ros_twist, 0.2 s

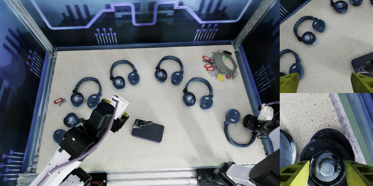R 235 -511 40, 40 -14 -90, -37 -93 -2, 44. L 270 138 235, 67 -27 -69, -56 -79 -25, 68. Camera 38 42 917, 40 0 -92, -4 -100 -1

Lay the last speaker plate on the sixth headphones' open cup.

right_twist: {linear: {x: -0.002, y: 0.001, z: 0.001}, angular: {x: 0.00, y: 0.00, z: 0.00}}
right_gripper: {position: 0.020}
left_twist: {linear: {x: 0.000, y: 0.000, z: 0.000}, angular: {x: 0.00, y: 0.00, z: 0.00}}
left_gripper: {position: 0.069}
